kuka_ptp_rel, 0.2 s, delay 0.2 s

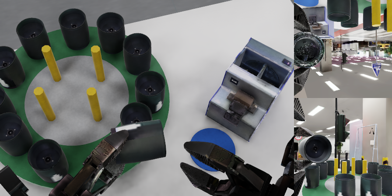R joints 27 -23 -7 -123 -114 44 0, 356 -75 222, 64 77 0, 0 0 -100, 94. L joints 16 26 -13 -123 109 26 5, 394 -2 216, 65 -76 -1, 0 -1 100, 69. Camera 122 13 838, 49 -9 -87, -17 -98 0

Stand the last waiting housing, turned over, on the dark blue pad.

R: PTP_REL {A1 -0.15, A2 0.07, A3 0.16, A4 0.06, A5 0.07, A6 -0.06, A7 -0.10}
R: GRIP(94.2)
L: GRIP(45.9)
